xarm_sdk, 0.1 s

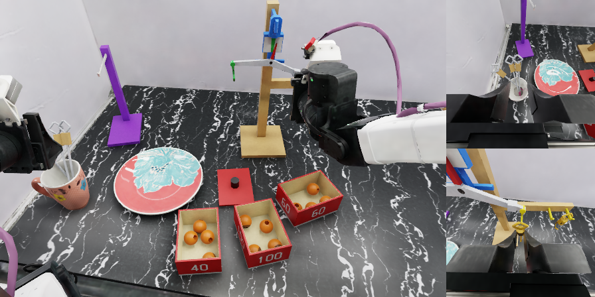R 463 -66 188, 98 14 -17, 15 -99 2, 16. L 239 423 190, 94 10 -32, 10 -99 0, 41. Camera -106 12 552, 72 13 -68, 16 -99 -2
right.set_servo_cartesian([462.8, -65.9, 187.8, 171.6, -80.2, 16.9])
right.set_gripper_position(155)
left.set_servo_cartesian([239.3, 423.4, 189.8, 179.6, -71.1, 6.4])
left.set_gripper_position(385)

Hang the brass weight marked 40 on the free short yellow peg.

right.set_servo_cartesian([451.6, -67.2, 186.8, 171.5, -80.1, 16.6])
right.set_gripper_position(0)
left.set_servo_cartesian([239.4, 423.0, 189.8, 179.8, -71.1, 6.0])
left.set_gripper_position(393)
